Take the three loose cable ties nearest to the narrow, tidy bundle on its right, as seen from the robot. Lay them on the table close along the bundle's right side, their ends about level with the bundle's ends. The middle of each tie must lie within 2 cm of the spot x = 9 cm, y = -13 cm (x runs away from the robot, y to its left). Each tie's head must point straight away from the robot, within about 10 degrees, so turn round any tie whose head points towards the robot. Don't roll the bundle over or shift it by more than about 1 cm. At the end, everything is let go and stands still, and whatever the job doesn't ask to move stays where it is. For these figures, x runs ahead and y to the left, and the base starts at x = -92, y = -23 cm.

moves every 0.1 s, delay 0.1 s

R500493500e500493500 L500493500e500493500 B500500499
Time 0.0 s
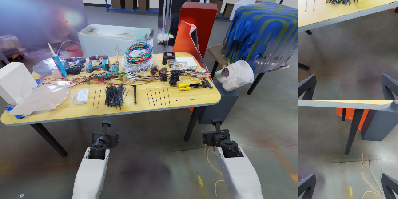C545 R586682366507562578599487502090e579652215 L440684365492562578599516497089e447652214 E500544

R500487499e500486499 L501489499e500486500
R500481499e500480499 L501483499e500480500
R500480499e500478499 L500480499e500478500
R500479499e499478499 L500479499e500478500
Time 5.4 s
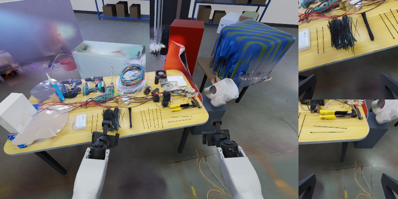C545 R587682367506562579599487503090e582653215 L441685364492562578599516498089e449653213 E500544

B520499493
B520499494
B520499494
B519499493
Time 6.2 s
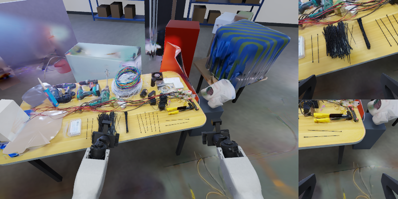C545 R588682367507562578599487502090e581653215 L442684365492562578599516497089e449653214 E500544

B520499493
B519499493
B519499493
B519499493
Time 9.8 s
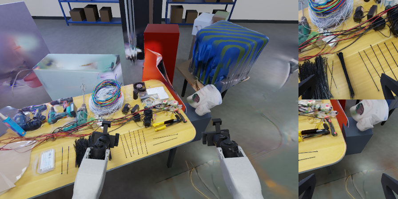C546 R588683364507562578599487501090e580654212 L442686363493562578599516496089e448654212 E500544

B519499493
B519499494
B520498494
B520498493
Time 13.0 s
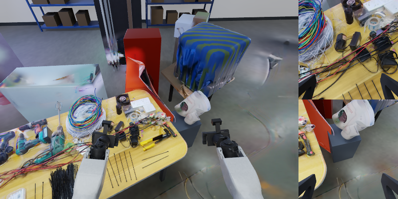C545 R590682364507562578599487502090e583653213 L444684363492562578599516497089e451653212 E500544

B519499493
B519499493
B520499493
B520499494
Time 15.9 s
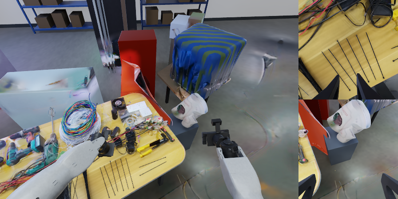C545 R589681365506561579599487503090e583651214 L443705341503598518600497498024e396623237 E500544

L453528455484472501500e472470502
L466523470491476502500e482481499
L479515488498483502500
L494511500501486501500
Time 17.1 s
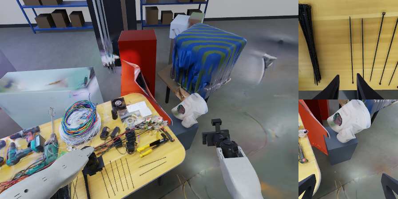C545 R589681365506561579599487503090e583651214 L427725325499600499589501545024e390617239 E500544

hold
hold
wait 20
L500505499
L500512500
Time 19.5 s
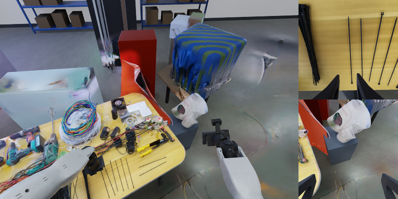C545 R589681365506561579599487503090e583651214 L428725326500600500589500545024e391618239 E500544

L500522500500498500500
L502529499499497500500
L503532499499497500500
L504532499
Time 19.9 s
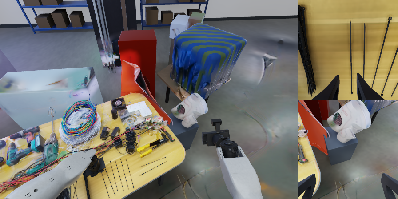C545 R589681365506561579599487503090e583651214 L427735326499600500588500547024e395621241 E500544

L504526500500498500500
L502522500
L502516501
L501511500
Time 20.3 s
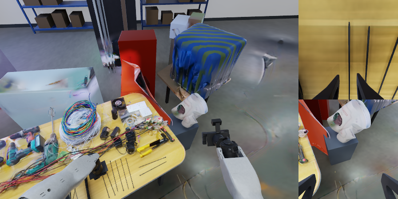C545 R589681365506561579599487503090e583651214 L428745326499600500587500549024e402626243 E500544

L501506500
L500503500
hold
hold
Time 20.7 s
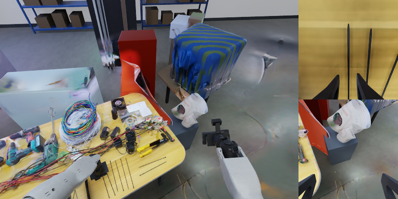C545 R589681365506561579599487503090e583651214 L428748326499600500587500550024e404627244 E500544

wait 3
L500502500500500500495
L500505500499500499495
L501504499499500499495
L501502499
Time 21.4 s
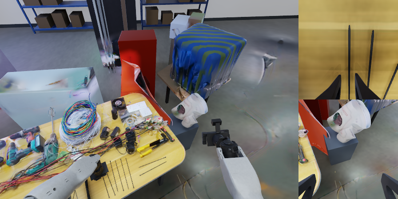C545 R589681365506561579599487503090e583651214 L427750326500600500587500550019e405628245 E500544

L500502500
L501502500
L501502500
L501501500
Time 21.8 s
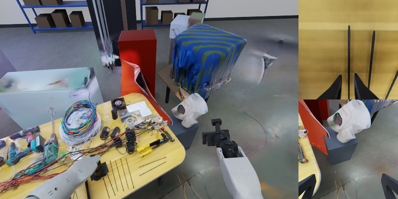C545 R589681365506561579599487503090e583651214 L428751326500600500587500550017e406628245 E500544

L500501500
L500501500
L500501499
L501501500
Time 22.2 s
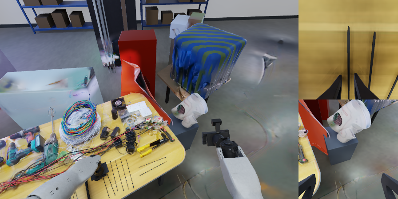C545 R589681365506561579599487503090e583651214 L428752326500600500587500550017e406628245 E500544

L500501499
L500500500
hold
hold
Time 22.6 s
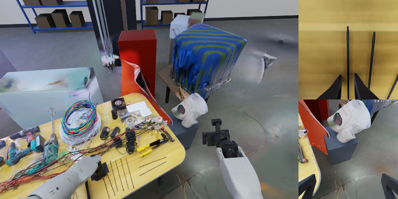C545 R589681365506561579599487503090e583651214 L428752326500600499587500549017e407629246 E500544

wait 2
L500501500
L500501500500500500495
L500501500500500500495
L501501500501500500495
L501501500501499500495
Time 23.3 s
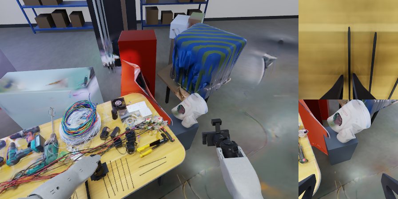C545 R589681365506561579599487503090e583651214 L427752326500600498587501549012e407629246 E500544

L501501501501499500495
L503500502501499499495
L504500502501499499495
L505501502
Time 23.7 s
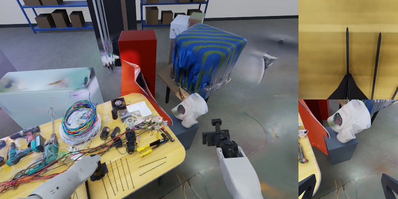C545 R589681365506561579599487503090e583651214 L426752326499600498587502549001e407628246 E500544

L505501502
L505500502
L505495502502500498509
L505490502
L501481500
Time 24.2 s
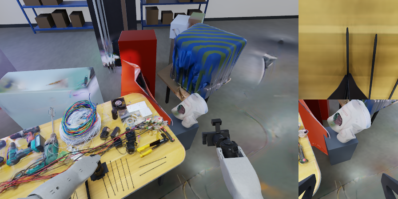C545 R589681365506561579599487503090e583651214 L428751327501600500587500549001e406628246 E500544

L498476498
L492475498
L492477498
L495487498
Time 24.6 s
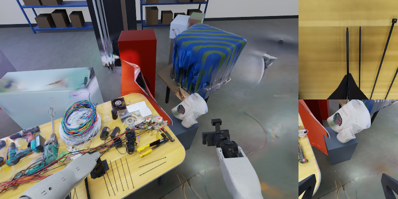C545 R589681365506561579599487503090e583651214 L430743328502600500587498549002e402626244 E500544

L497495498
L497499497
L499500497
L498499497
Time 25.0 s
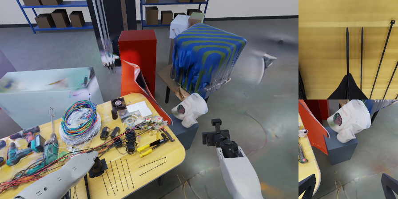C545 R589681365506561579599487503090e583651214 L428740328501600501587499549002e399624243 E500544

L498499498
L498499499
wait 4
L499496498500511501500
L499493497500523502500
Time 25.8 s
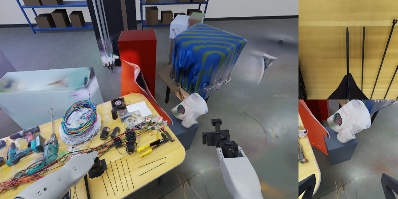C545 R589681365506561579599487503090e583651214 L428741327501600500588499547002e399624243 E500544

L497491494500533501500
L491487497500537500500
L486487496501541501500
L486489495501544501500
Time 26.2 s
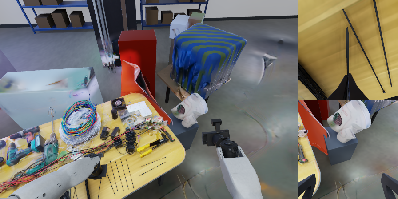C545 R589681365506561579599487503090e583651214 L429739322500600499600500500002e394618245 E500544

L487492491500549501500e479463523
L487492490500555501500e481461526
L486491492501564500500e482461525
L484490491501571500500e484464521
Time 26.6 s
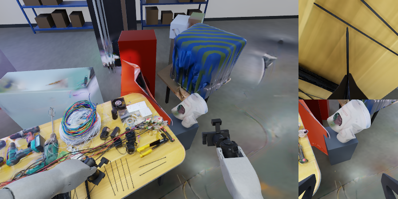C545 R589681365506561579599487503090e583651214 L426739317500600499585500448002e388609250 E500544

L482492485499577501500e485467516
L482493480498583501500e486471511
L483494477497587502500e487474508
L483495475497591503500e488477506
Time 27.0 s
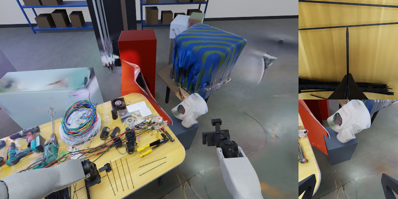C545 R589681365506561579599487503090e583651214 L424738317501600504539503408002e384602254 E500544

L483499476496591504500e492483505
L484502479496591504500e495488504
L486505482496587505500e499494504
L487508484496582505500
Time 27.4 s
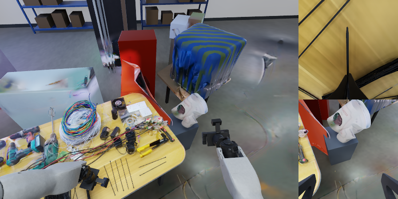C545 R589681365506561579599487503090e583651214 L423738314503600504470505405002e383599255 E500544

L488509487496573505500
L490509492497562504500
L494512497498540503500e506513495
L498515498499519501500e508519490
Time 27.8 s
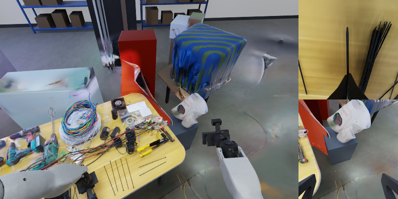C545 R589681365506561579599487503090e583651214 L419741310500600501414500449002e383599256 E500544

L497520493499506500500
L494524481497502501500
L494517488e506516487
L496510497e505516485
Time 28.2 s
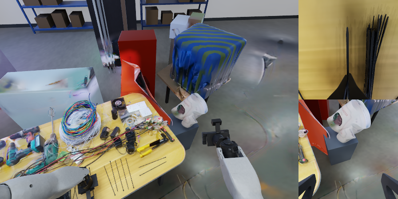C545 R589681365506561579599487503090e583651214 L418747309500600500409500458002e386605253 E500544

L497507497
L496508489
L499505491
L500501498e501505493
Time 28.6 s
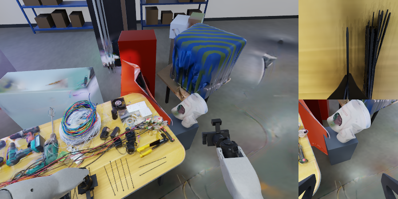C545 R589681365506561579599487503090e583651214 L417750309500600500409500458002e387608250 E500544

Le501504494
L500501497
L498501495
L499498502
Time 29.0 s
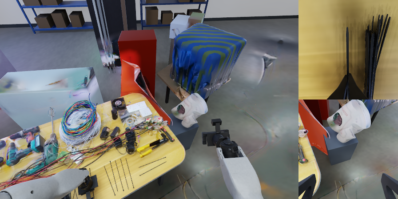C545 R589681365506561579599487503090e583651214 L417750308500600500409500459002e387609249 E500544

L500497504
L500498502
hold
hold
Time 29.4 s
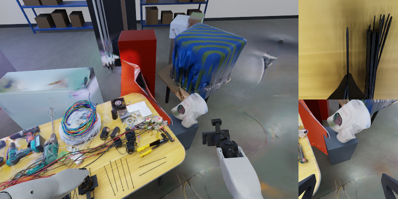C545 R589681365506561579599487503090e583651214 L417750309500600501409501458002e387609249 E500544

hold
L500499500500500500514
L500500499500500500508
hold
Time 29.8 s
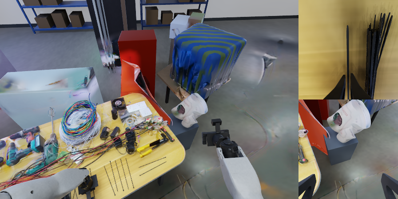C545 R589681365506561579599487503090e583651214 L418750309500600501409501458009e387610249 E500544

hold
hold
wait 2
L501491501
L502483501
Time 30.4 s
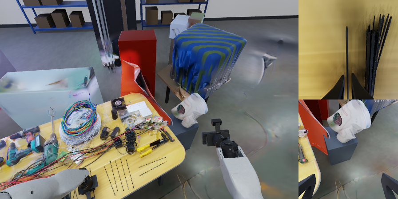C545 R589681365506561579599487503090e583651214 L417750309500600500409500458010e387609248 E500544

L515476506500498499513
L520472510500496500513e494495495
L535478517501495500507e504504500
L544488514501494499500
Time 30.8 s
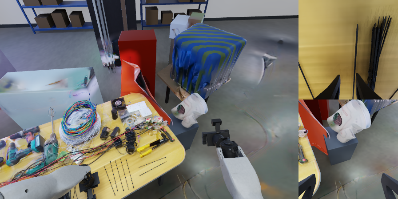C545 R589681365506561579599487503090e583651214 L422741312499600500411499455021e385608248 E500544

L549504506499496498500
L546510507500497498500
L533514509500497499500
L523516507500497500500
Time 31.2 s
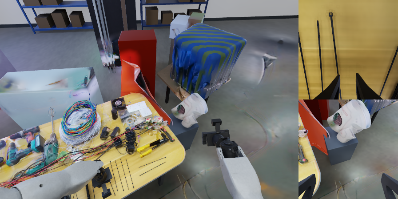C545 R589681365506561579599487503090e583651214 L439742316500600501413500450022e392613251 E500544

L513516503
L507514500
L502509499
L502505500
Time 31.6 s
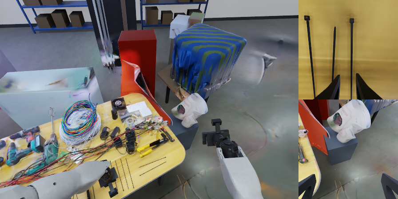C545 R589681365506561579599487503090e583651214 L443748318500600500415500448022e398618254 E500544

L502502500
hold
L502499499
L502499499
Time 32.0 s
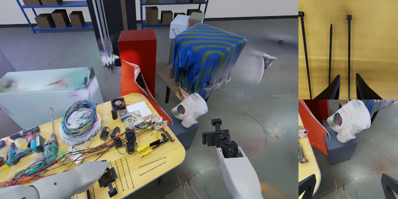C545 R589681365506561579599487503090e583651214 L442749318499600500415499447022e398618254 E500544

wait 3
L500502499500500499495
L500504497500500499495
L500505497
L499504497
L500503499
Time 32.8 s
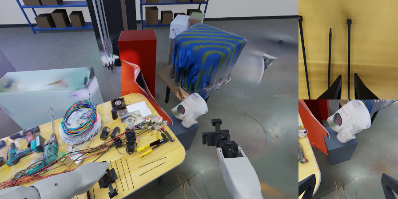C545 R589681365506561579599487503090e583651214 L443750317500600500415500447017e399619253 E500544

L500501500
L500501500
L500501500
L499502500
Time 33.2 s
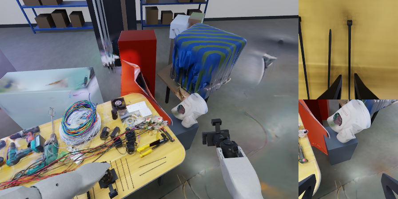C545 R589681365506561579599487503090e583651214 L443751317500600500415500447017e400619254 E500544

L499502499
L499502499
hold
L500501499
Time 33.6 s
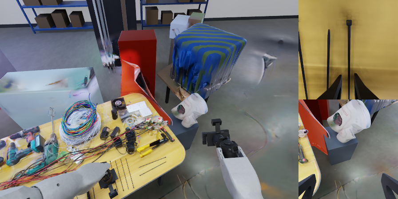C545 R589681365506561579599487503090e583651214 L443752317500600500415500447017e400620254 E500544

L500500500
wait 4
L500501500
L500501500500500500495
L500501500500500500495
L500501499500500500495
L499501498500500500495
L498501498500500501495
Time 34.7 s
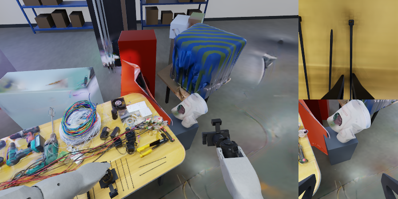C545 R589681365506561579599487503090e583651214 L443752318501600501415501448009e400620254 E500544

L497501498500500501495
L497501497
L496501497
L496501497
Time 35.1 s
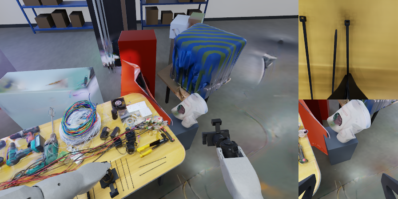C545 R589681365506561579599487503090e583651214 L444752318502600501415502448001e400620254 E500544

L497501497
L497495497499500501509
L497490497
L499481499
L498474503
L498473504
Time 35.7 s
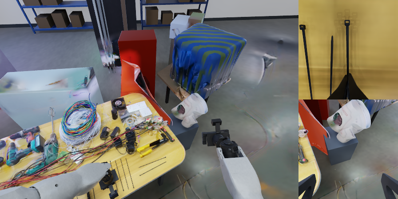C545 R589681365506561579599487503090e583651214 L444749315500600499414500449002e398618253 E500544

L498474508
L499483508
L500491505
L500496504
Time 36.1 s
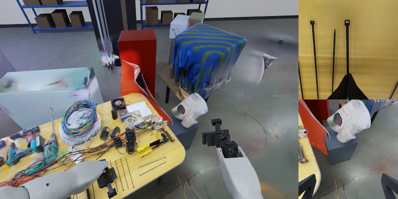C545 R589681365506561579599487503090e583651214 L443742316500600500414500449002e394615252 E500544

L500496504
L501496504
L501496504
L501497503
L501498502
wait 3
L497495501501489500500
L495492501501478500500
L489492502500470500500
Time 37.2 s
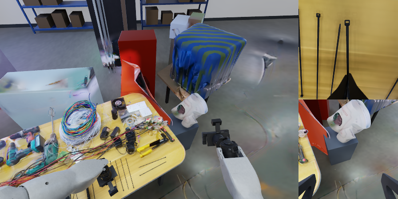C545 R589681365506561579599487503090e583651214 L443740319501600501421501439002e393615251 E500544

L483495497499466500500
L479498496499461500500
L475499497499458501500
L474501498499456501500
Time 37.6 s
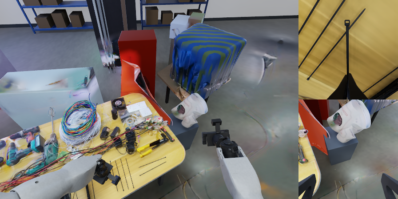C545 R589681365506561579599487503090e583651214 L437736321501600502463503407002e392615247 E500544

L473504499499454500500
L472505498499452500500
L473506497498450500500
L476507495498450500500e515523474
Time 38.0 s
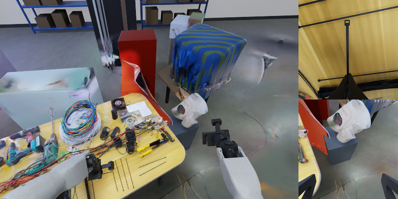C545 R589681365506561579599487503090e583651214 L425735325500600503533502406002e392619240 E500544

L482508494498451499500e523528472
L487509491498449499500
L490511488497447498500
L494513488497451498500
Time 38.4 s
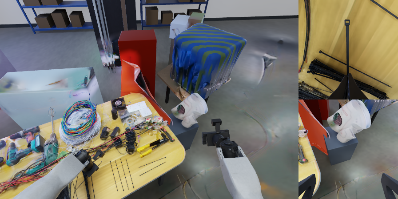C545 R589681365506561579599487503090e583651214 L416735327499600504584503446002e398626233 E500544

L490509495497445499500e494491511
L479502507499436502500e505502504
L480505502497430502500e515512497
L488512492494430500500e522518492
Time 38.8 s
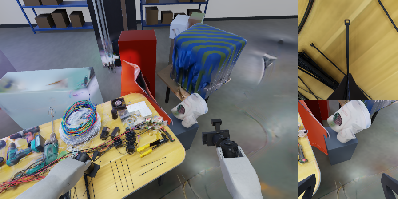C545 R589681365506561579599487503090e583651214 L417737328502600506597500478002e398627233 E500544

L493517484493432499500e527521490
L500524479492445498500e525519495
L501529477491459498500e521514500
L499529479492474499500e515508505
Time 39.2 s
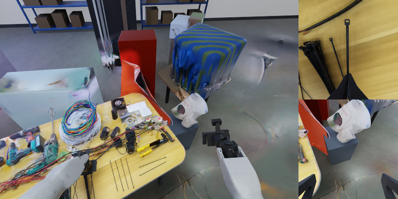C545 R589681365506561579599487503090e583651214 L413740328500600506596499526002e402630233 E500544

L498524488496490499500
L497514498
L494507503
L496504503
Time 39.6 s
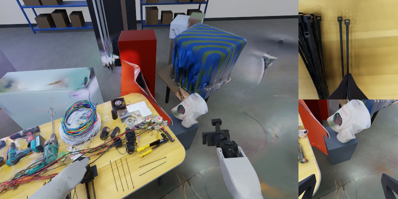C545 R589681365506561579599487503090e583651214 L413750323501600500591499541002e406632235 E500544

L497504500e496494507
L499502499e495494505
L498499501
L496497505
